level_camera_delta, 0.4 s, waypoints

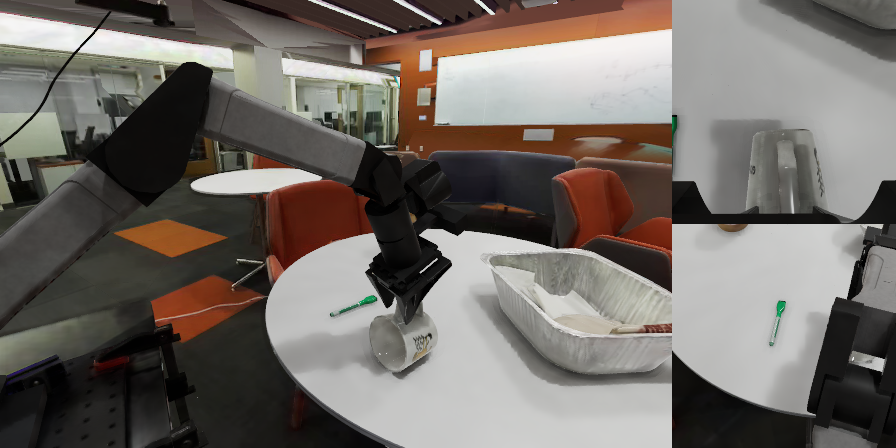R 90 311 486, 33 90 28, 51 9 -86, 46. Camera 419, -1 31 95, 100 3 0

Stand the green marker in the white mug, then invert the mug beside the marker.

R531503517507493496496
